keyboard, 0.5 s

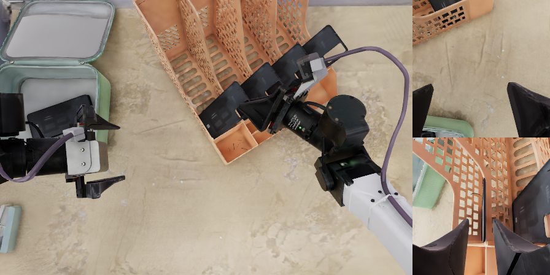R 77 584 150, -71 30 64, 64 65 40, 28. L -178 521 39, 81 58 11, 13 2 -99, 88. Camera 713, -2 99 13, 100 2 0

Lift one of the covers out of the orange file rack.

R> x28 L> d1
